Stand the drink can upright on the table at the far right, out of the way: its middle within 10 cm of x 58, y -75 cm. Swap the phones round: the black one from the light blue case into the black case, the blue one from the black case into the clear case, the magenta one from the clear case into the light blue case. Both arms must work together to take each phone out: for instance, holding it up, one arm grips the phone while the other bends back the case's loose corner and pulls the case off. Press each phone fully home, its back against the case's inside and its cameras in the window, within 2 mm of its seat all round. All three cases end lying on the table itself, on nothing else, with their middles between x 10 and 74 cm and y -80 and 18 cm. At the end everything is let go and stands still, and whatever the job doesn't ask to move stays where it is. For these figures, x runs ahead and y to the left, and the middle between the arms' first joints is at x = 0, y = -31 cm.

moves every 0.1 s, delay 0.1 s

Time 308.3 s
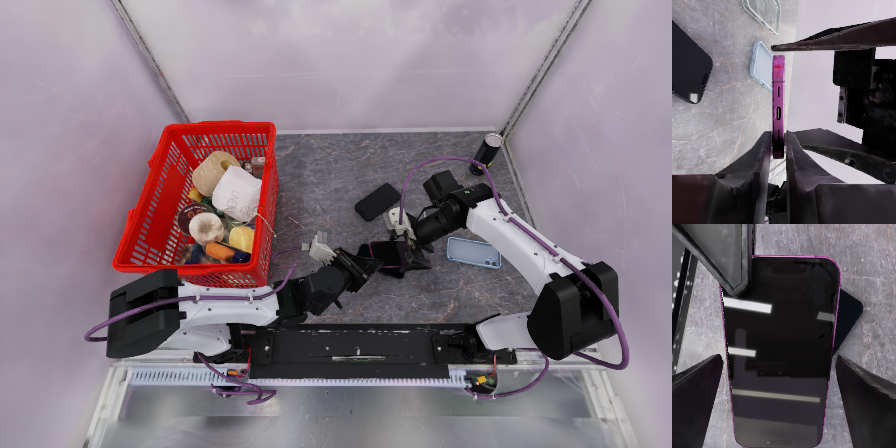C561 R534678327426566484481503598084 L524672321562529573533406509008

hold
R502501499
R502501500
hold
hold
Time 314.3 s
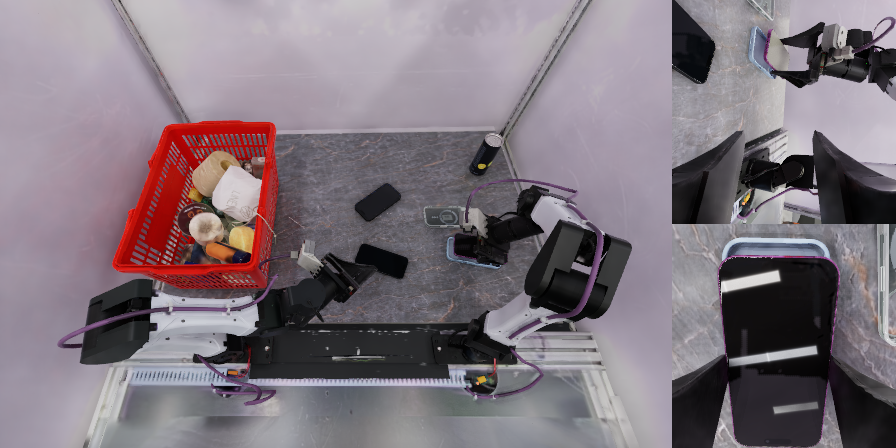C561 R598704342454588513521496598072 L517671314566525571530405506048

R499502497
R499502497
R498501497
R498501498
hold
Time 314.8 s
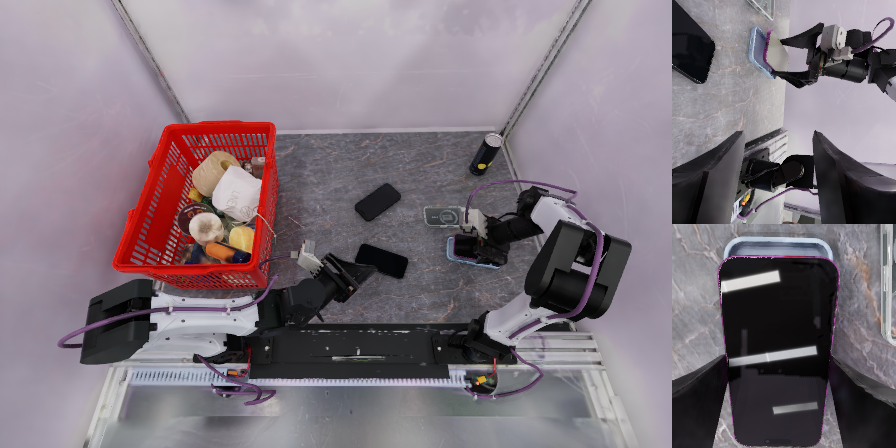C561 R598704342454588513521496598072 L517671314566525571530405506048

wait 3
R497500501499500501490
R495500502498500501490
R493501503
R491501503497499501490
R492501503497499501490
R495502503497500501490
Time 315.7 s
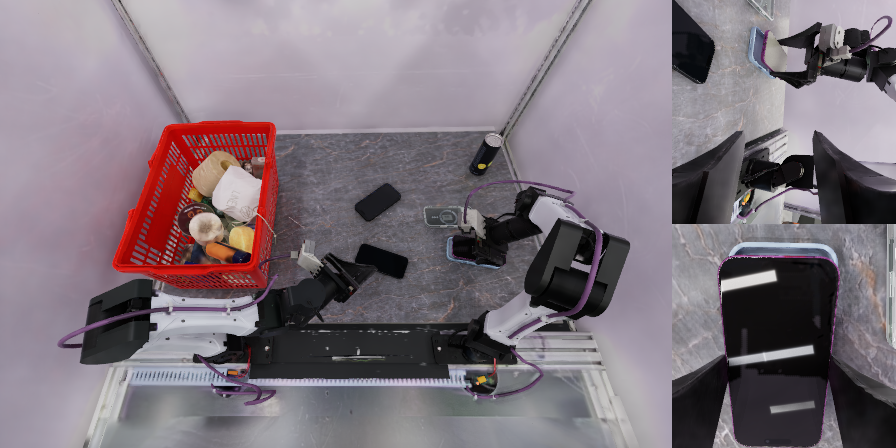C561 R597705341453588511520498598072 L517671314566525571530405506048

R498503504497501501490
R499503504497501501490
R499501505
R500498506
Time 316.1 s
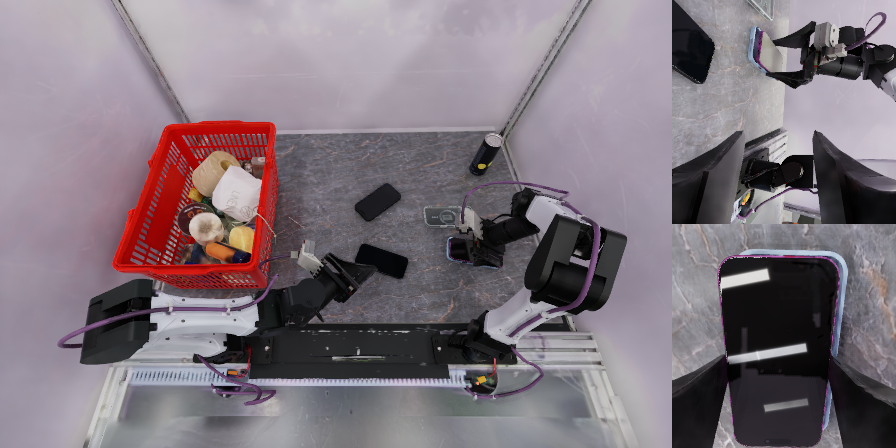C561 R596708341452587508520503598072 L518671314566525571530405506048

R500496507
R500495507
R500495507
R500495507
R500496507
R500497504
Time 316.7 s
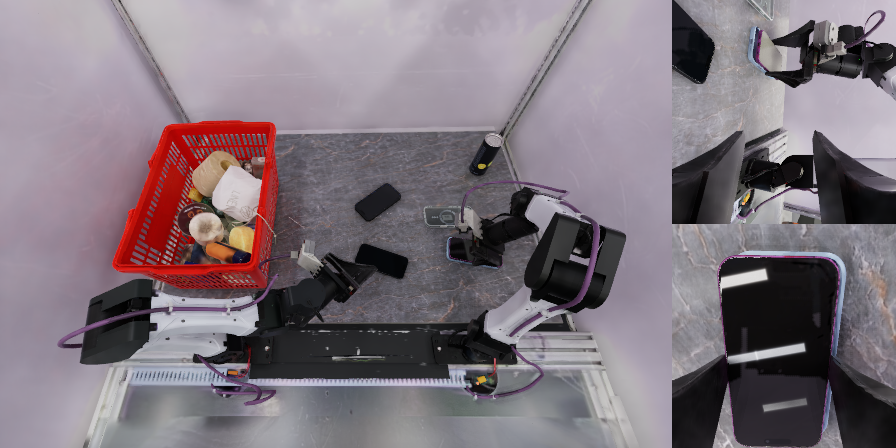C561 R596707342452587508521503598072 L518671314566525571530405506048

hold
hold
hold
R500500499500500500514
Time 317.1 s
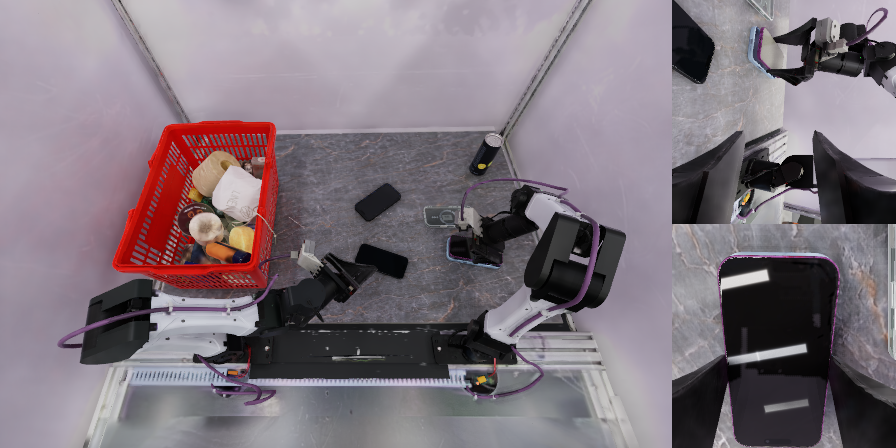C561 R596707343452587508521502598072 L518671314566525571530405506048

R500500499500500501509
R500500499500500500509
hold
hold
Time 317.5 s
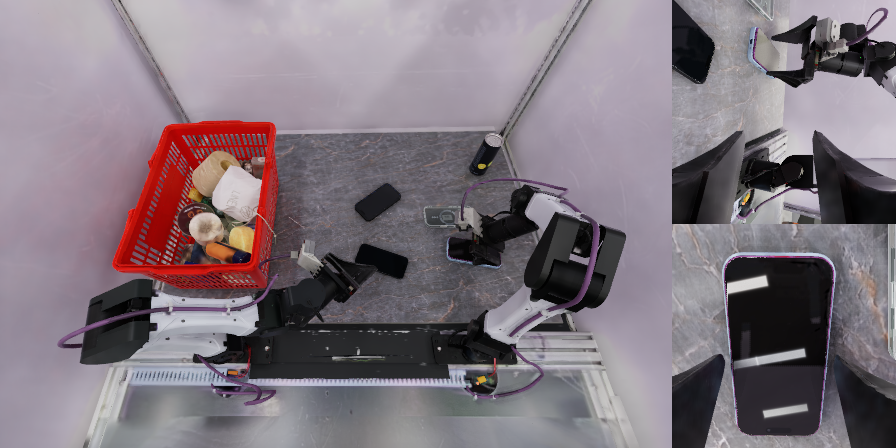C561 R596707343452587508521502598081 L518671314566525571530405506048

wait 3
R500494499502500500500
R501489499504500499500
R500489499504500499500
R500490500504500499500
R500493499503500499500
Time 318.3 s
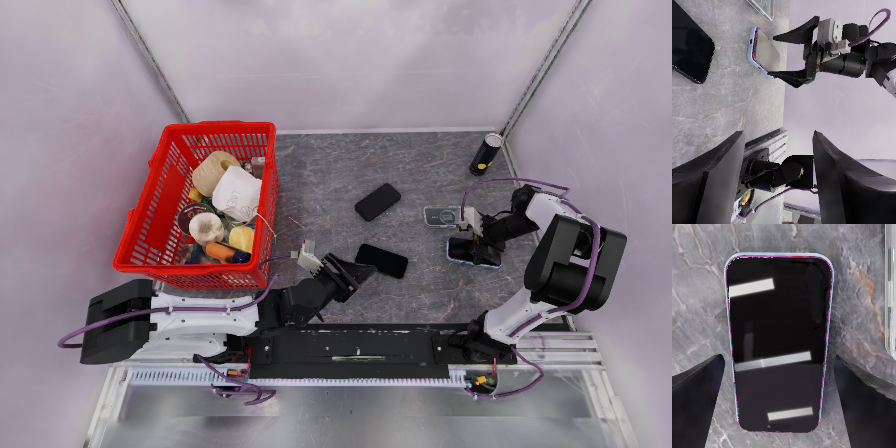C561 R596705343453587510521501598081 L518671314566525571530405506048

R500496499
R499497499
R499497499
R499497498
R499499498
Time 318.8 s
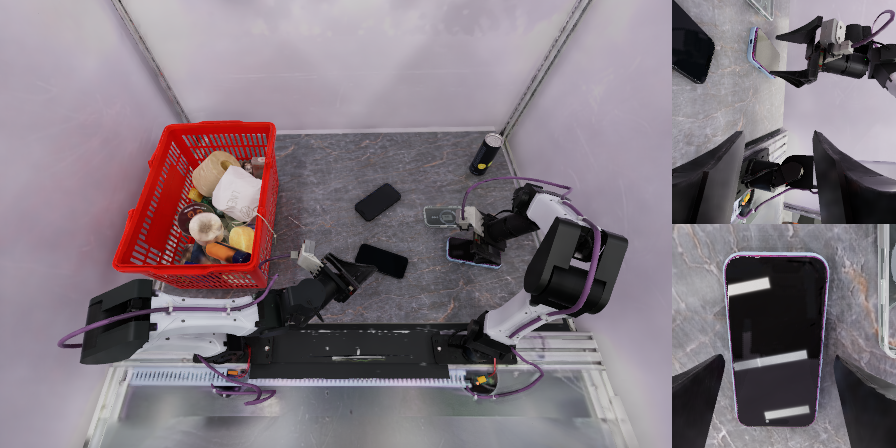C561 R596704343453588511521499598081 L518671314566525571530405506048

R499501497
R499503497
R499502498
hold
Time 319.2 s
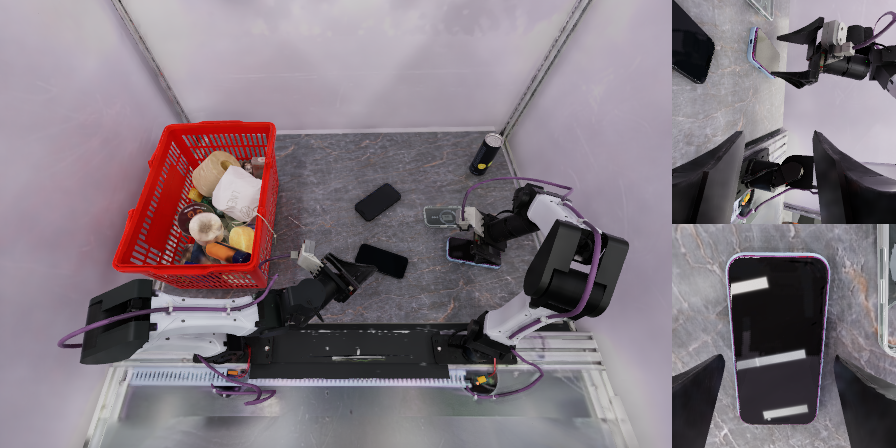C561 R596704342453588512521498598081 L518671314566525571530405506048

hold
hold
R500502500500500500460
R500503500499500501460
R500504500499500501471
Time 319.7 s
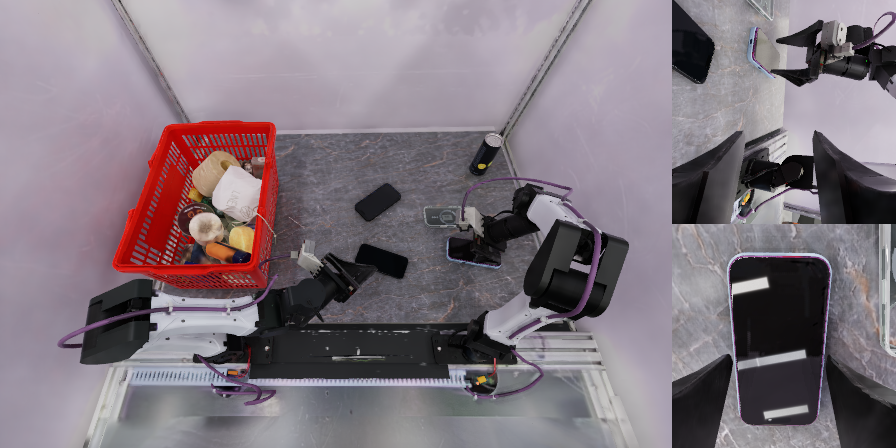C561 R596704342453588511521498598056 L518671314566525571530405506048

R500505501498500501500
R501508501497500502500
R501511502496500502500
R501514502495500502500
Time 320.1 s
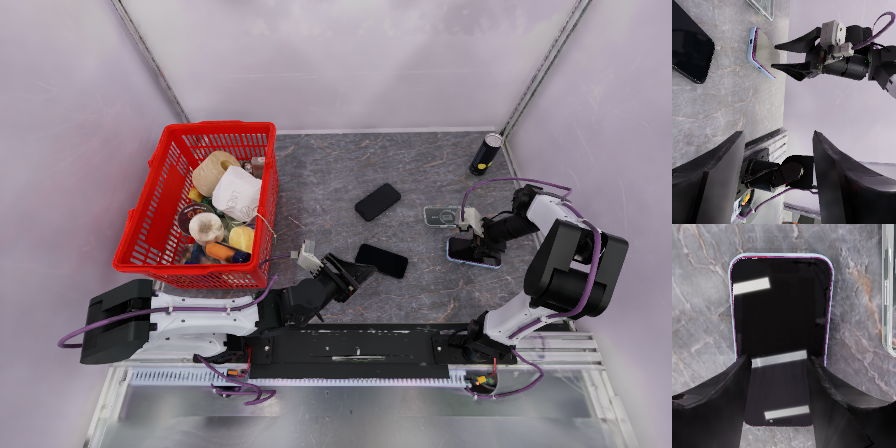C561 R596705342453588510521500598041 L518671314566525571530405506048

R501513503495500502500
R502509505497500501500
R502510505497500502500
R502512505496500502500
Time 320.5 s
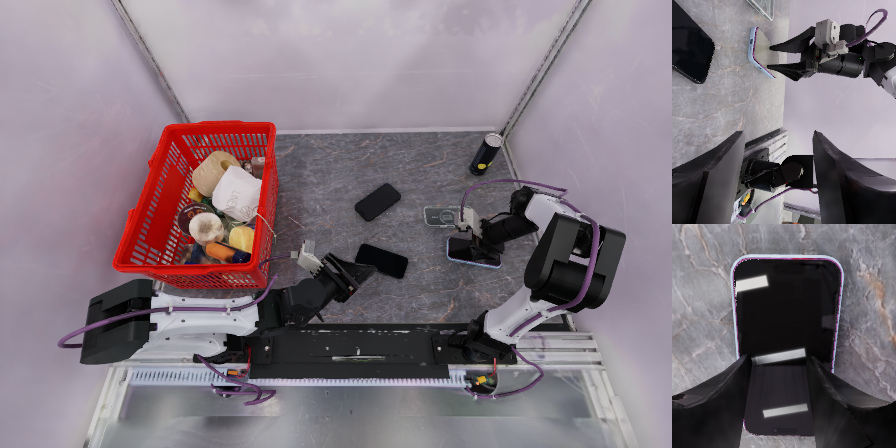C561 R596707341451587507521504598041 L518671314566525571530405506048

R502512504496500502500
R502509505
R503509505
R503509505
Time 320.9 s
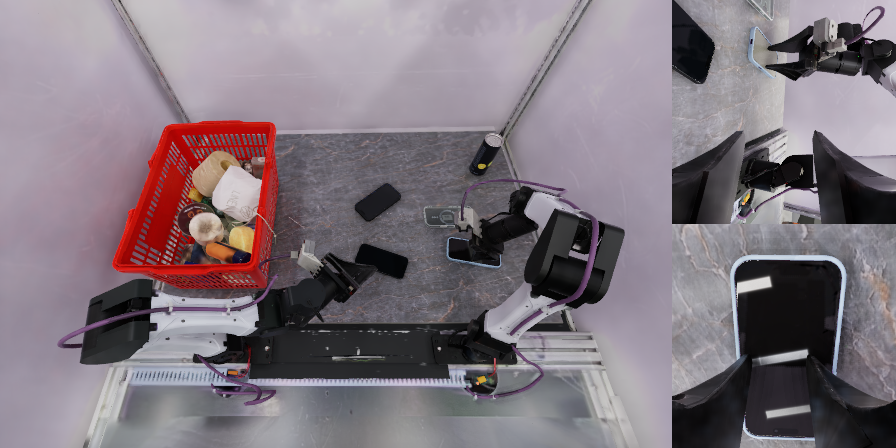C561 R596708341450587505521506598040 L518671314566525571530405506048

R503509505
R503509505
R503509505
R503509505
R503509505
R503509505
R503509505
R503509505
R503509505
R503509505
R503504505501500499500 L508490508498505500500
R503499505503500498500 L516481517495510500500
R502495504505500498500 L523471523493514501500
R502494504505500498500 L523474517495514501500
R502489504507500497500 L521480511493520503500
R503484506508500496500 L519486510491524505500
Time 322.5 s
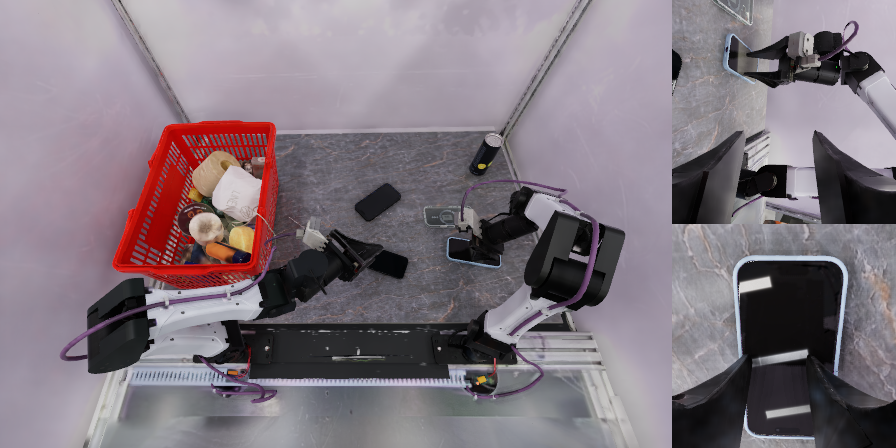C561 R595707341451587506521505598040 L522661323570525566527404508048

R503485505508500496500 L515487512491522505500
R502483505508500496500 L510481513490525503500
R502484503508500496500 L504484509489529503500
R499483505508503497540 L491488511487532504500
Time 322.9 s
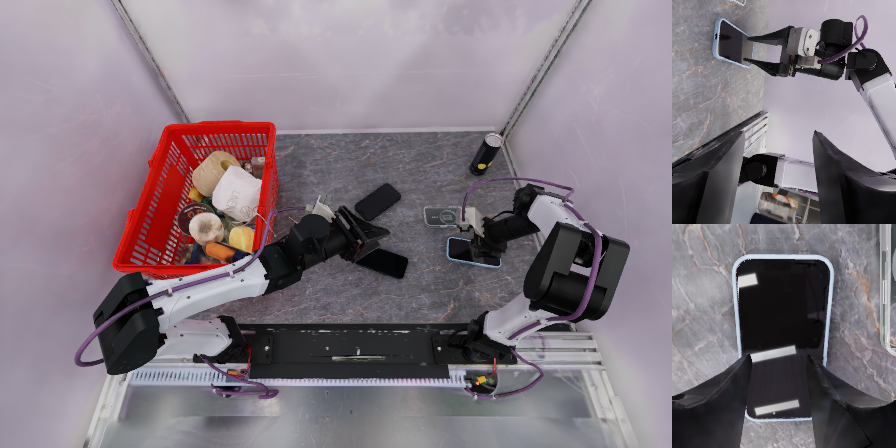C561 R596702342453588512521497598040 L525656331579531553531405511048

R496483508508506497540 L481491510486534503500
R491485514506512499533 L471499500486535503500
R486489519504517501506 L465503493486535502500
R486492520503518502500 L468505487488531500500
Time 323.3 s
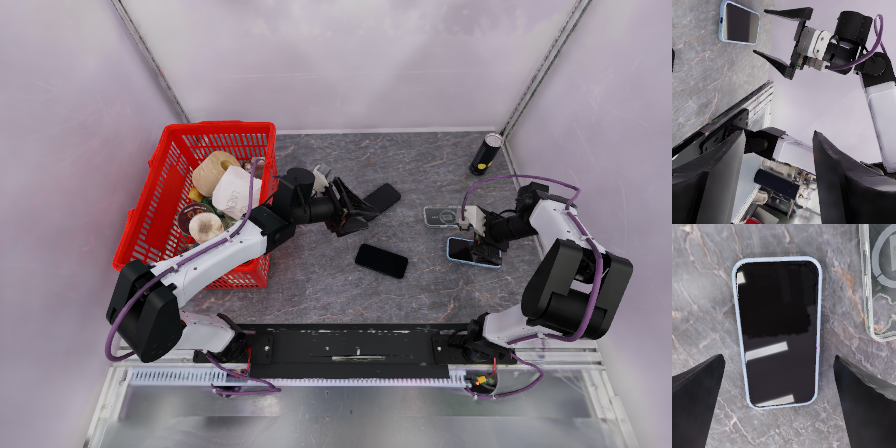C561 R594697342456588520526491596082 L518653341587539531537408514048

R484492523503522503500 L480501483491524499500
R483490526504526503500 L491497480494517498500
R481488530505529503500 L499493482497512497500
R481488532505531503500 L500491488498509497500
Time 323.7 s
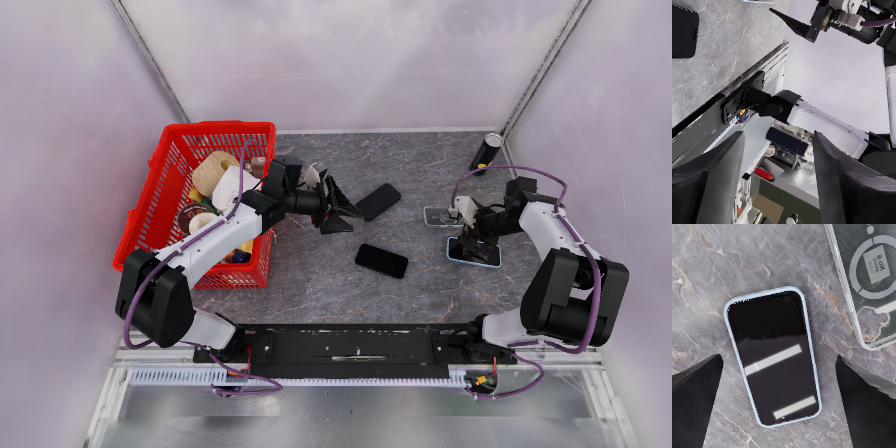C561 R588696346458586527542492590084 L511657340589543513541410515048

R484489534505533503500 L500490492499507497500
R485489535505535503500 L500490494499506497500
R485489536505535502500 L501492496499504497500
R485488536506535502500 L500496498
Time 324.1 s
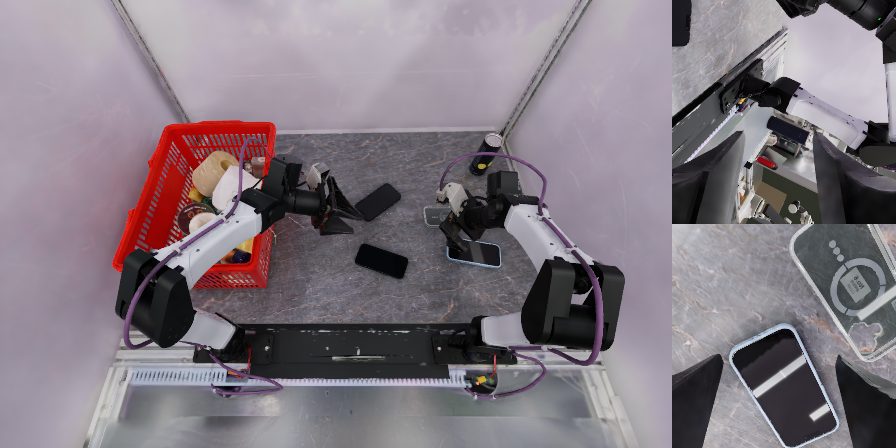C561 R580694352464585537564494577084 L512655338591541508540409513048

R486488537507536502500
R486488539508536502500
R486489541508536502500 L499500502
R486489542508536503500 L500500502
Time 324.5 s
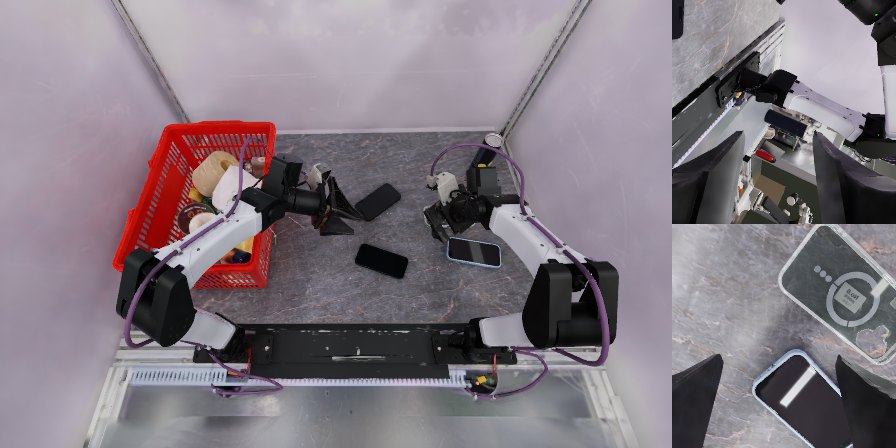C561 R574693357474585546582495557084 L512654337591540505539409513048

R485489545509536503500
R485485548511537503500
R483483549512537502500
R483484549512537503500
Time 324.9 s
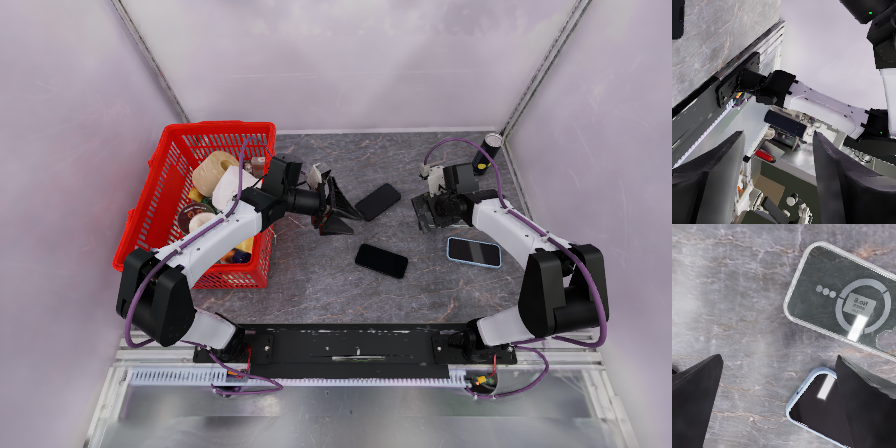C561 R567695362486585550595496532084 L511654337591540505539409514048

R483485548512537503500
R483487546512536503500
R483488544512536502500
R483490542511536502500
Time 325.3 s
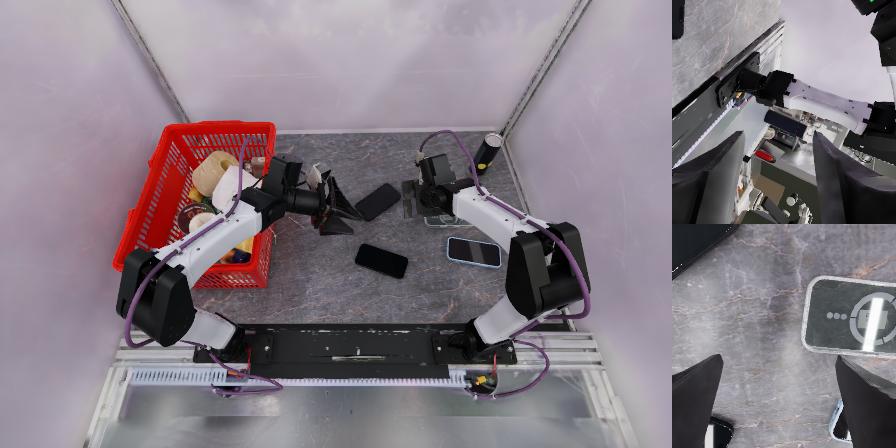C561 R560694370500584555600498504084 L511654337591540505539409514048

R484492539510536502500
R485494537510537502500
R485496534509536502500
R485498533509536501500
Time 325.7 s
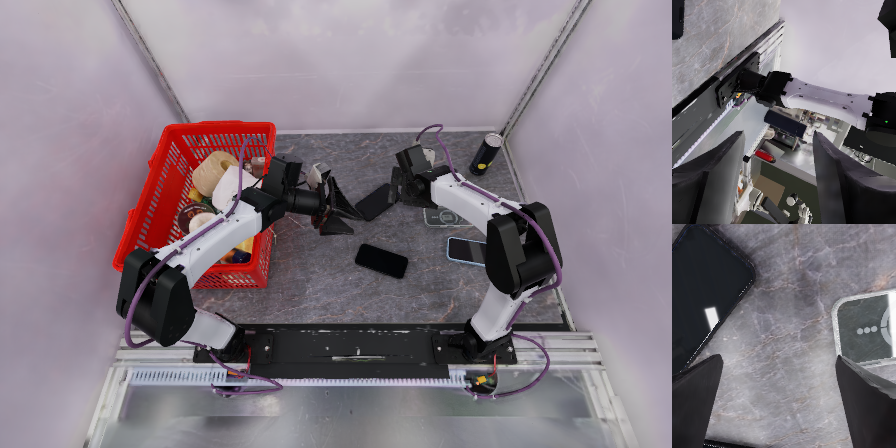C561 R553694379513582556597501476084 L511654337591540505539409514048

R485499532508536501500
R485501531508536500500
R487502528508535500500
R489502524507532499500
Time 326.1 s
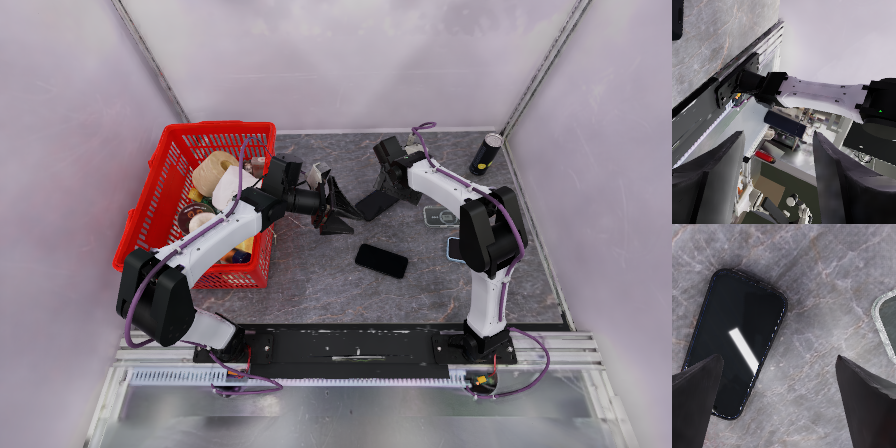C561 R546696387526582551586505449084 L512654337592540506539409513048

R495501518507527498500
R498501516506522497500
R500502513505519496500
R500502513505516495500
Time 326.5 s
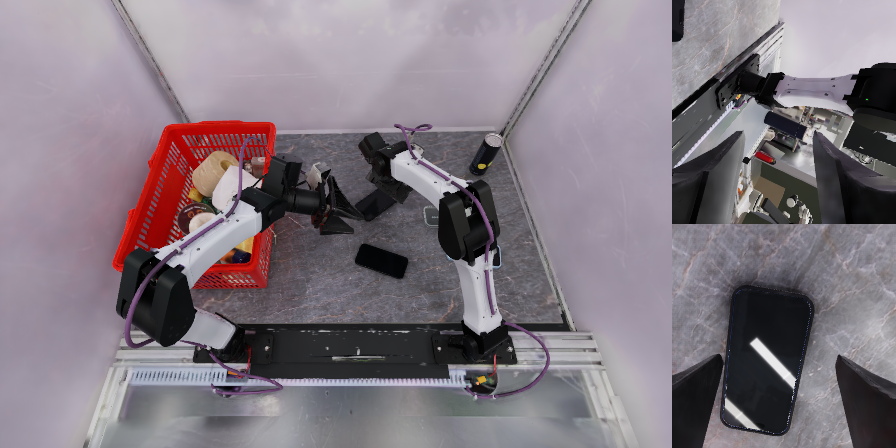C561 R541698391535582545572507431084 L512654337591540506539409513048

R500502512505512495500
R503504508505509494500
R504504508505506494500
R504504510505505493500
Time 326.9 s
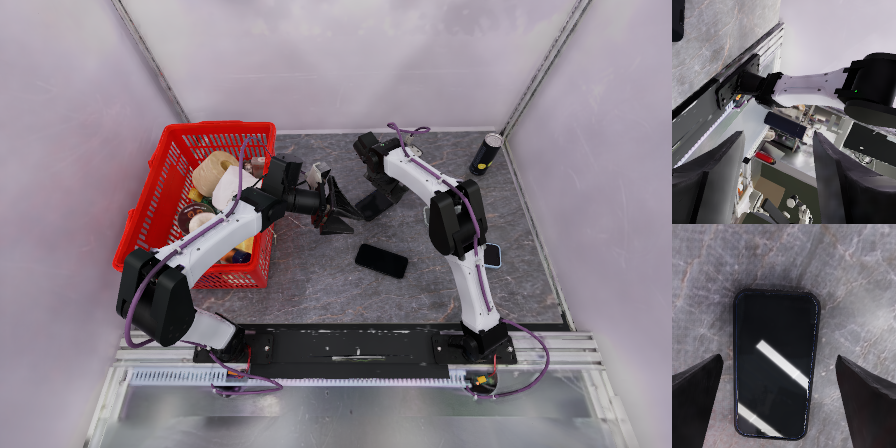C561 R540700392539583541566507425084 L512654337591540506539409513048

R503506511505504493500
R503504511505503494500
R503501511505502494500
R503497511506502494500
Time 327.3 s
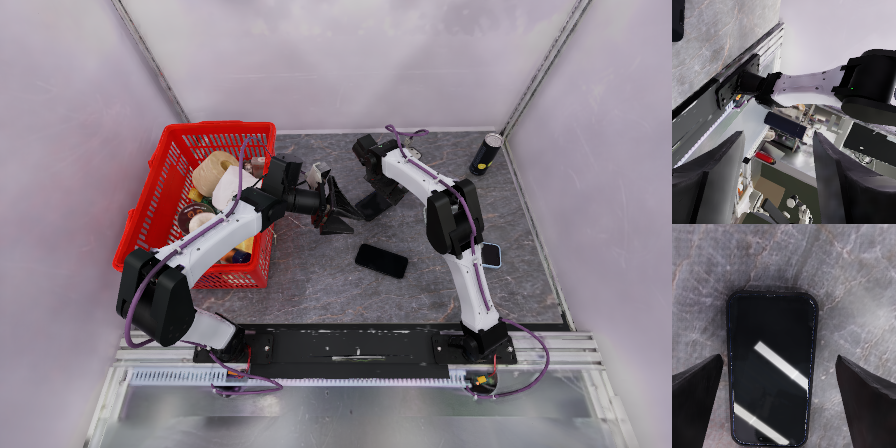C561 R540702391540583539564505424084 L512654337591540506539409513048

R503496511506502495500
R503496512506502495500
R502497512506502495500
R502497510506502495500
R503498507504501495500
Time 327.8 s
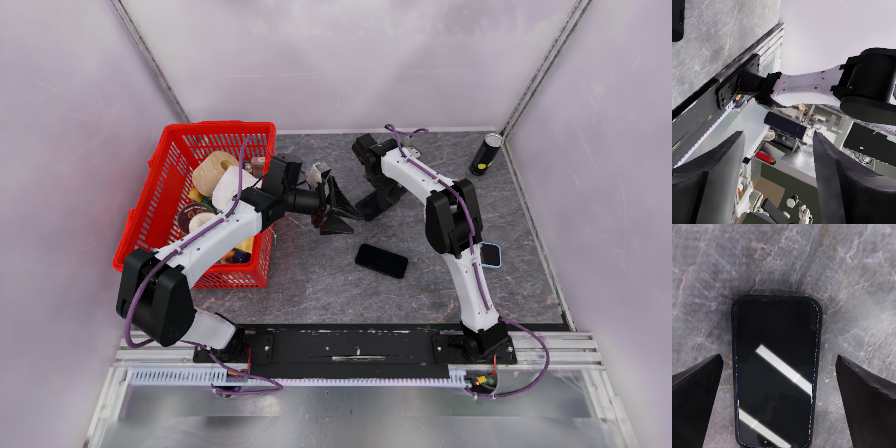C561 R540702393542581540564505423084 L512654337591540506539409513048

R503498504503501497500
R502498503
R501498502
R500499502
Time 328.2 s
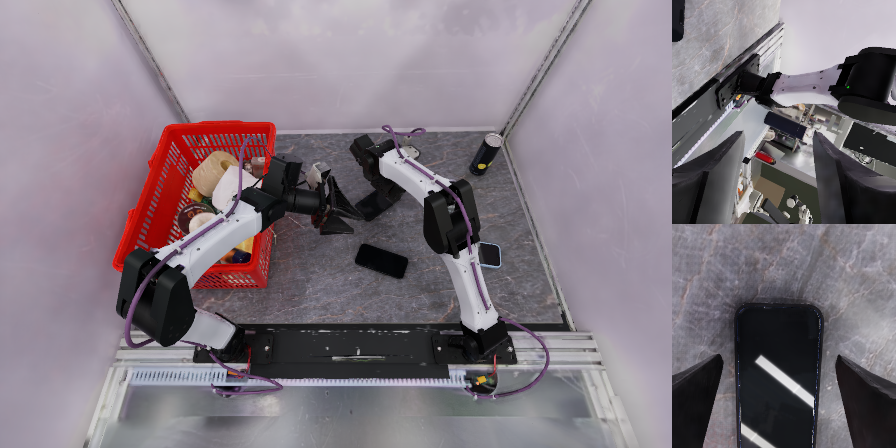C561 R541702394545579542563505423084 L512654337591540506539409513048

hold
hold
R498503501
R498507501500500501500
R498510501499501500500
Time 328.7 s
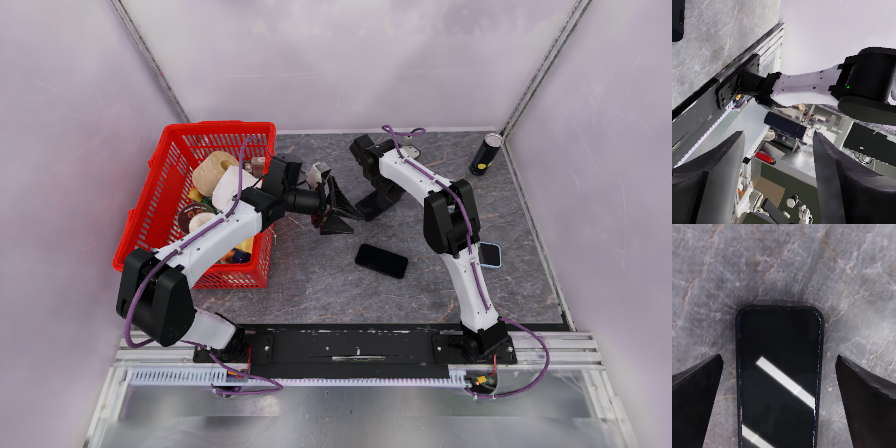C561 R541701394545578543563506423084 L512654337591540506539409513048

R498512500
R499514499
R500512498497500499500
R500509499
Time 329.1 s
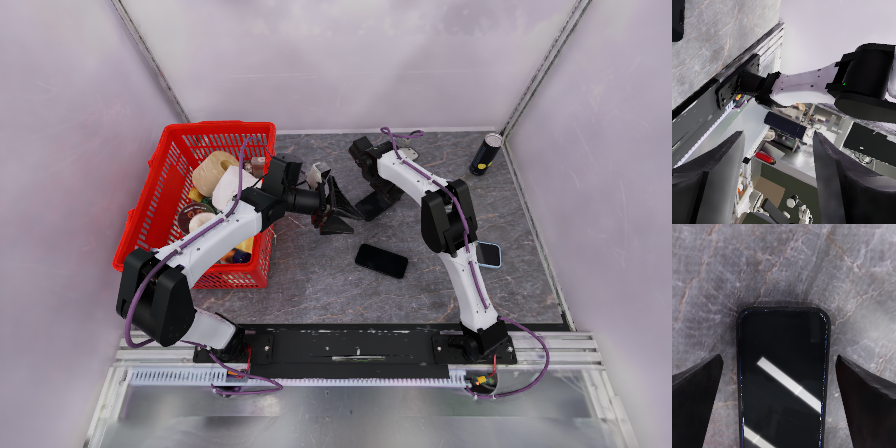C561 R541704395546579542563505422084 L512654337591540506539409513048

R500507499
R500505499
R500502499
hold
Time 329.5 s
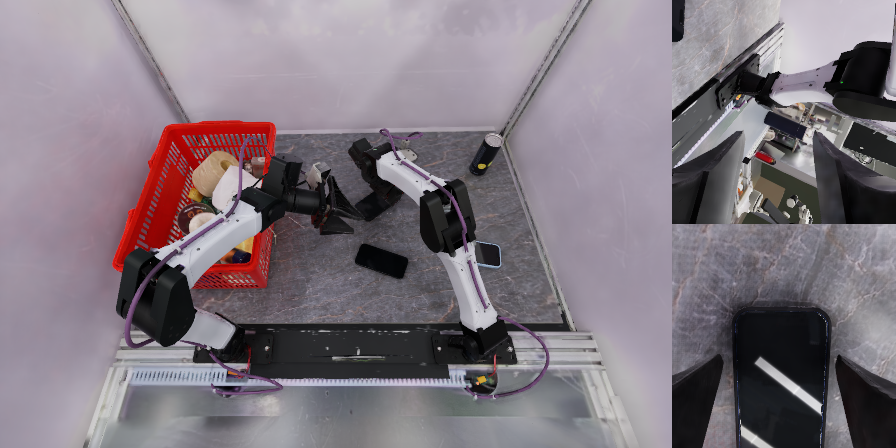C561 R541706395546579541563504422084 L512654337591540506539409513048

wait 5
R500502499
R500502499
hold
hold
hold
hold
R500503498
R500506497498500499500
R500509497
R500512498497500499500
R501510498
R500508500
R499506500
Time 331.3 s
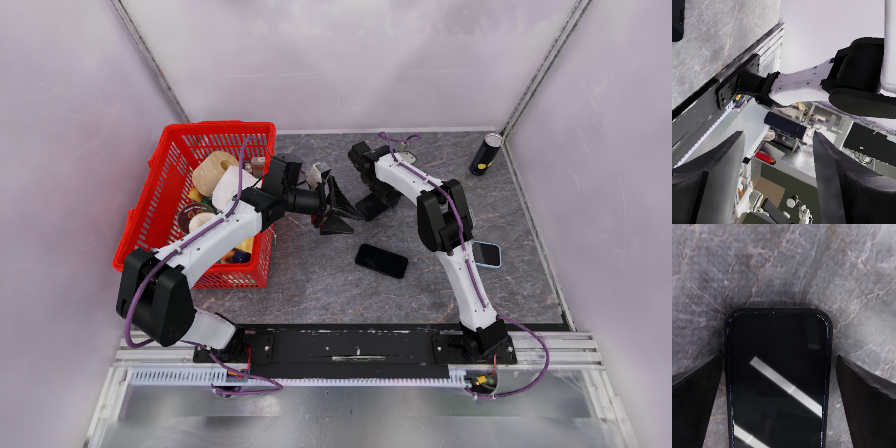C561 R541710394547579539563501422084 L512654337591540506539409513048

R498504501
R498503501
R499502501
R499502501
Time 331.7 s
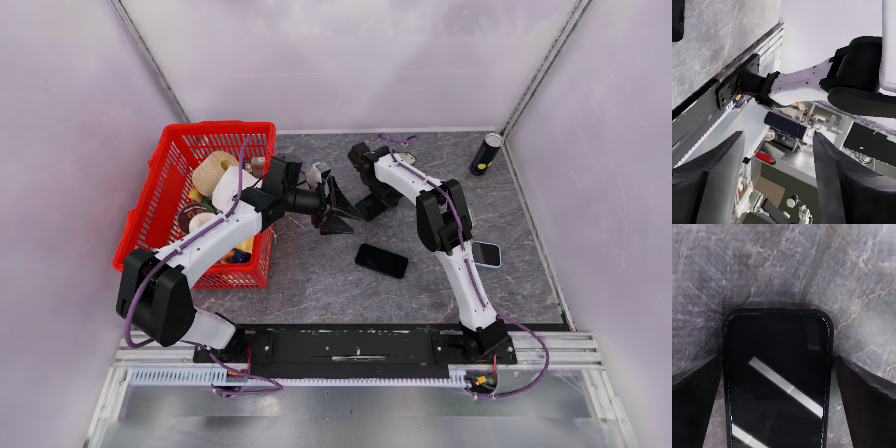C561 R541710394547579539563501422084 L512654337591540506539409513048

R499502500
R499502500
R499502500
R499502500
R499502500
R499502499
R500502499
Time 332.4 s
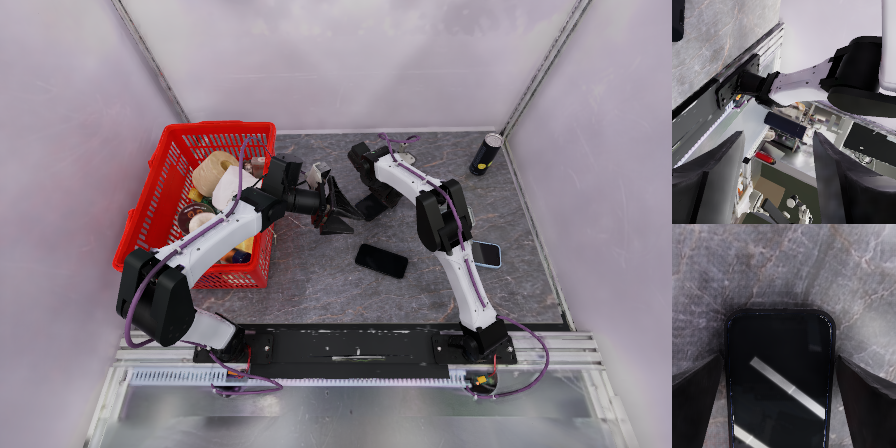C561 R541710395547579539563501422084 L512654337591540506539409513048

R500502499
hold
R500502499
R500502499499500500460
R500502499499500500460
R500502499499500500460
R500502499499500500460
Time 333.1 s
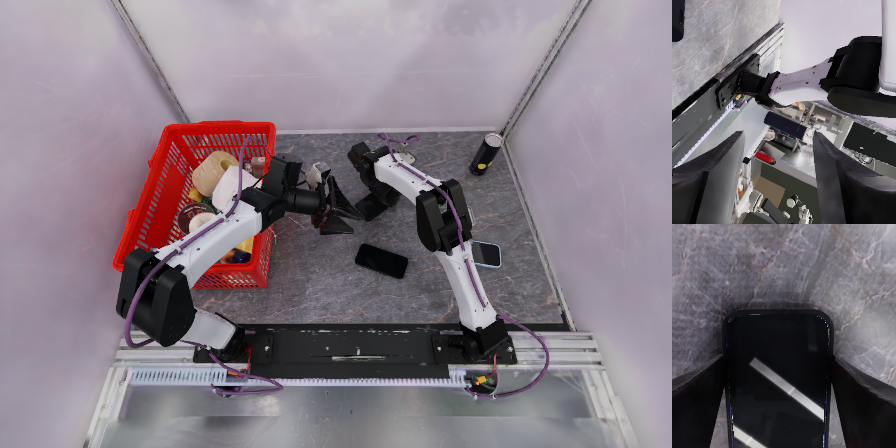C561 R541710395547579539563502422075 L512654337591540506539409513048

R500502499499500500460
R500490499501500501490
R500478498503500502490
R500470496505497503490
R500462494506494504490
R500459489508487504490
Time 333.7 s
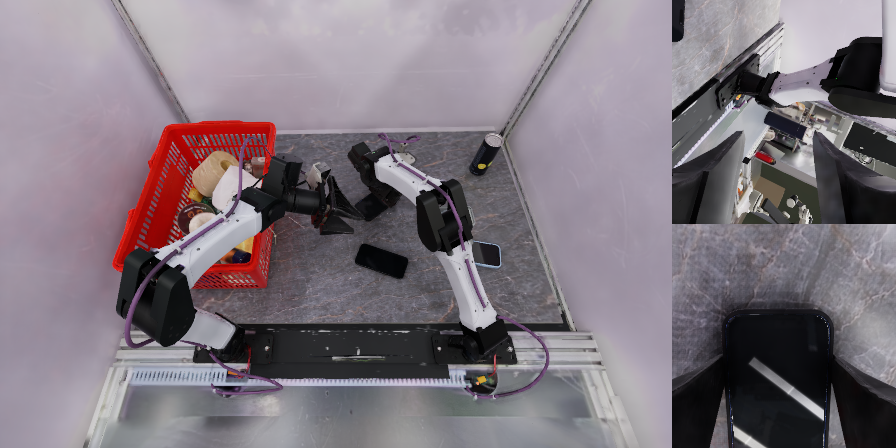C561 R541710394546579540563502423075 L512654337591540506539409513048

R498455488510481505490
R495451490513476506490
R491449495516473506490
R488448501518471507490
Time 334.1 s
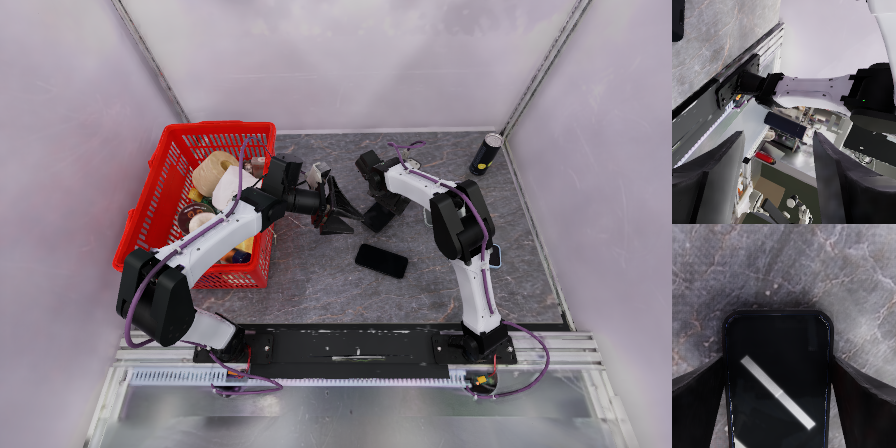C561 R543709385538581544575501434075 L512654337591540506539409513048

R487450502519470508490
R487451501518470508490
R487452501519470508490
R487451501519470508490
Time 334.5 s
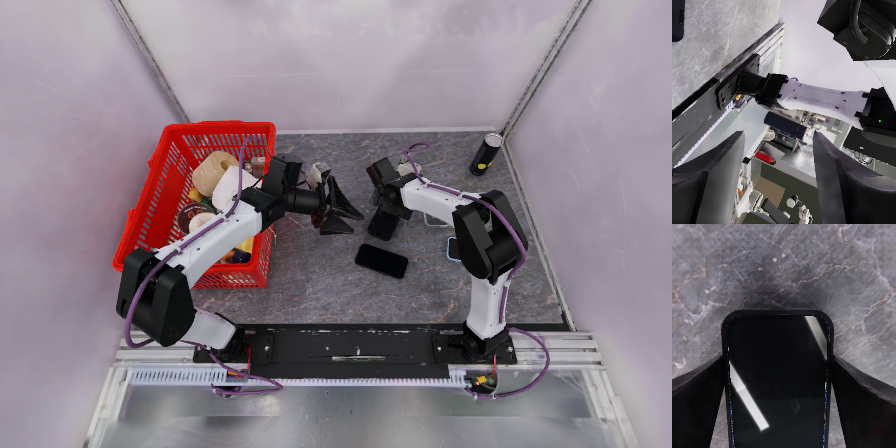C561 R542704379520580556590508457075 L512654337591540506539409513048

R488451501519470508490
R490451501519471508490
R492451500519471508490
R492452499519471508490
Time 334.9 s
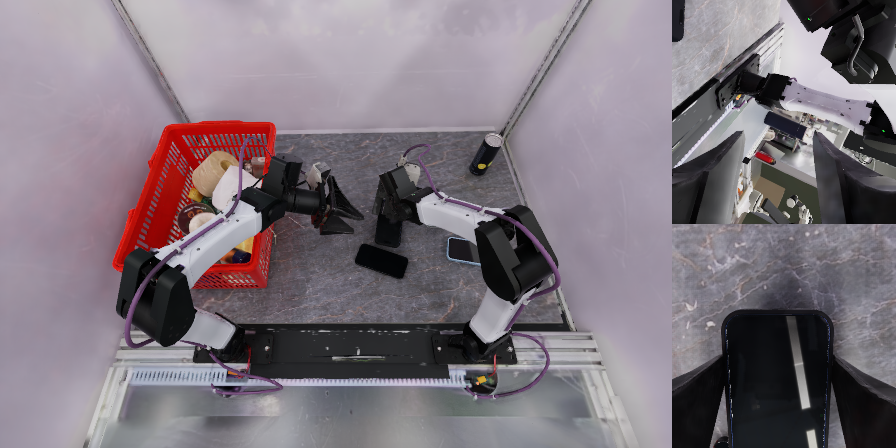C561 R540701373499577563598514484075 L512654337591540506539409513048

R492453497519471508490
R491453497519470508490
R490454495519470509490
R490454495519470509490
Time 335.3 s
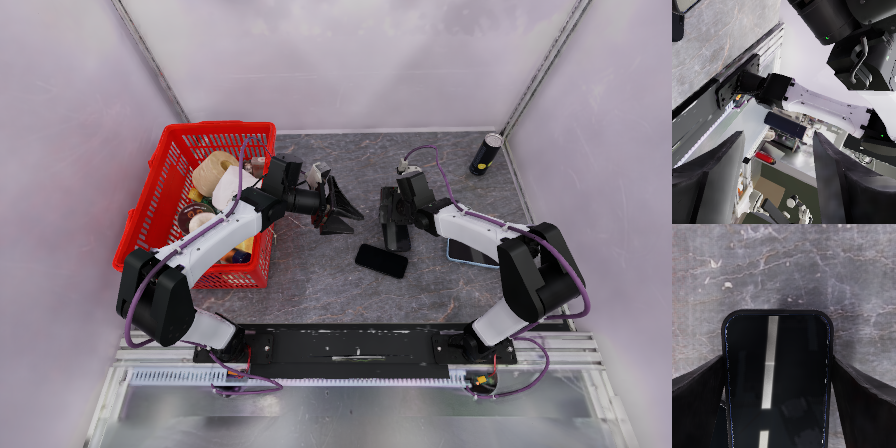C561 R540697368478574564598519511075 L512654337591540506539409513048

R490454493519470509490
R490455492519469509490
R490455490520469509490
R490456489519468508490
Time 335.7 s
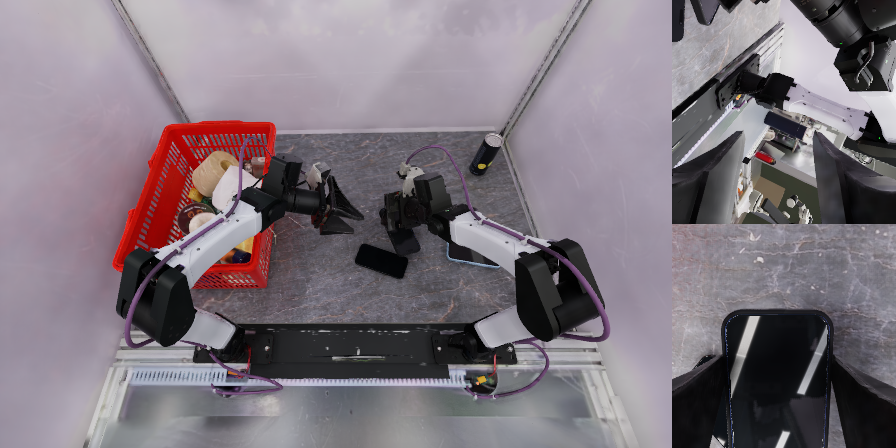C561 R540693363458569559590523537075 L512654337591540506539409513048

R490457487519468508490
R490458485519467508490
R491461481517467508490
R492464477516467507490
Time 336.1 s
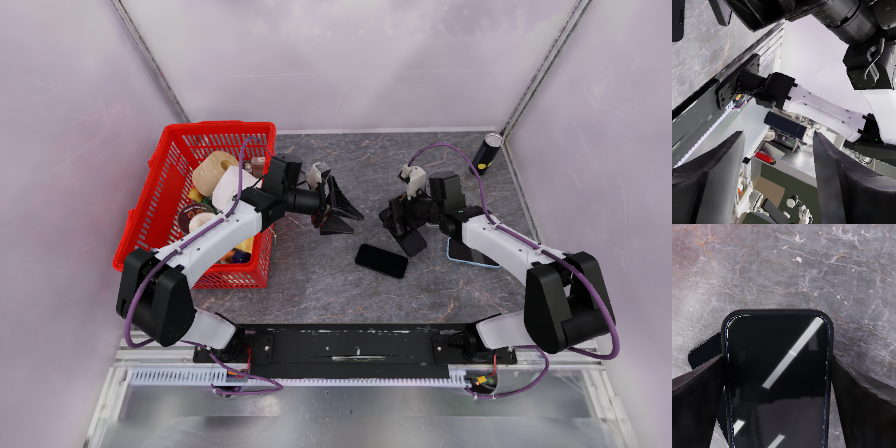C561 R539687360439561551575523561075 L512654337591540506539409513048

R492466475515467507490
R492465475515467507490
R493462476516467508490
R493458478517467509490
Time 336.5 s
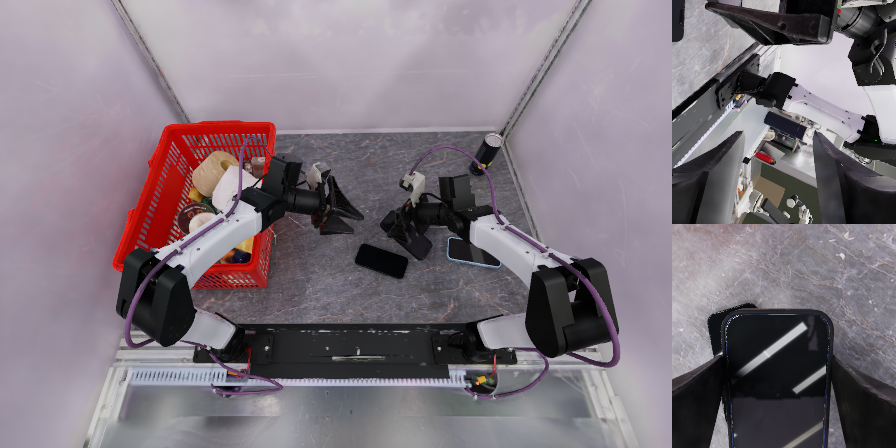C561 R538686352426557535555523580075 L512654337591540506539409513048

R492455479518467509490
R492457478517466509490
R492461475515466509490
R494466473512467509490
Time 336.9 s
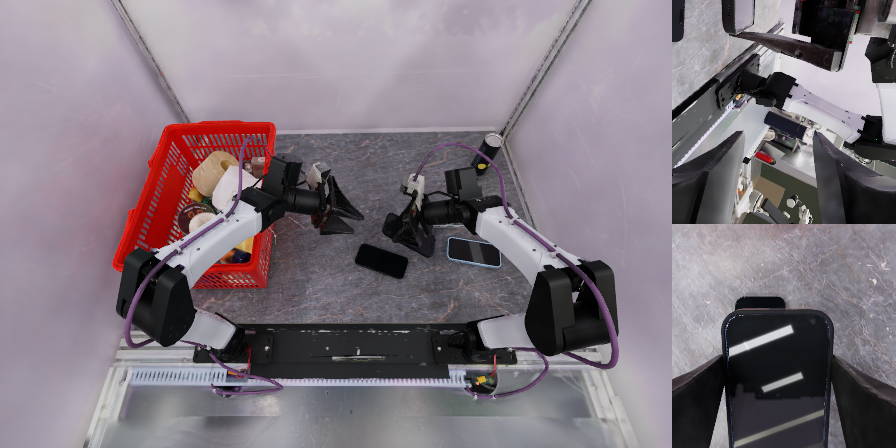C561 R537679347416552518529516594075 L512654337591540506539409513048

R495470470510467509490
R496471468510468510490
R496469468510468511490
R493468467508471511490 L504502500500501501491
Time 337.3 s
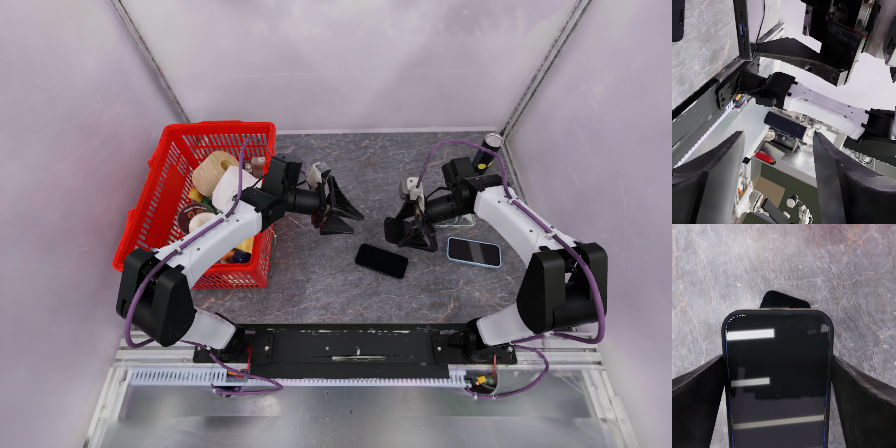C561 R537676342414551495499509600075 L512654337591540506539409513048

R490466469507474511490 L508504499499503501491
R490468474505482510490 L508504499499503501493
R486469478503489510490 L509504501
R484471482501495509490 L508501501
